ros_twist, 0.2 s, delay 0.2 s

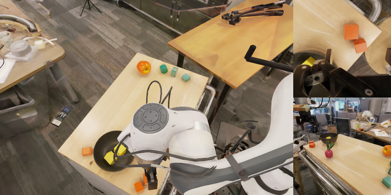R 425 219 141, 1 0 -100, -58 82 -1, 88. Camera 345 392 815, 26 -52 -81, -89 -45 0

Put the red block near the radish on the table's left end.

finished: true
